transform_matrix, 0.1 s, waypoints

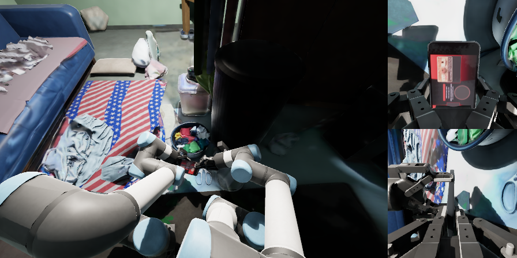R 300 -1 169, 12 81 -58, -8 -57 -82, 10. L 323 69 127, -7 -58 -81, 89 -41 21, 70. Camera -89 46 952, 63 -3 -78, -5 -100 0
right matrix: 0.990 -0.078 0.115 0.300 -0.139 -0.573 0.808 -0.001 0.003 -0.816 -0.578 0.169; gripper: 0.010
left matrix: 0.451 0.889 -0.074 0.323 0.705 -0.406 -0.582 0.069 -0.548 0.211 -0.810 0.127; gripper: 0.070

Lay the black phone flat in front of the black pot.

right matrix: 0.990 -0.081 0.116 0.300 -0.141 -0.570 0.810 -0.001 0.001 -0.818 -0.576 0.169; gripper: 0.004
left matrix: 0.450 0.890 -0.073 0.323 0.706 -0.404 -0.582 0.069 -0.548 0.210 -0.810 0.127; gripper: 0.029
